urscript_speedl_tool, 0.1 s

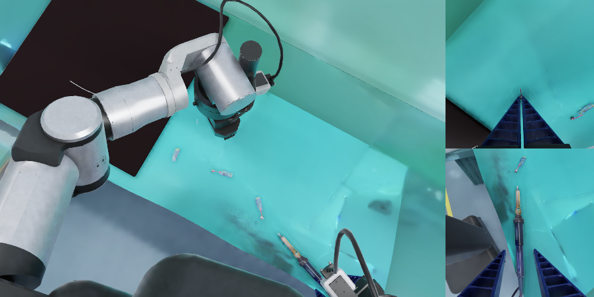R 199 1066 -24, -38 82 43, 75 0 66, 43. L -16 1101 305, 0 100 0, 46 0 -89, 5. Camera 1113, 0 98 22, 100 0 0

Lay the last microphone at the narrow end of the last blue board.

speedl(in_tool([0.000, 0.000, 0.000, 0.00, 0.00, 0.00]), a=5) # right
rq_move(147) # right
speedl(in_tool([-0.029, 0.010, -0.034, -0.01, 0.02, -0.19]), a=5) # left
rq_move(249) # left
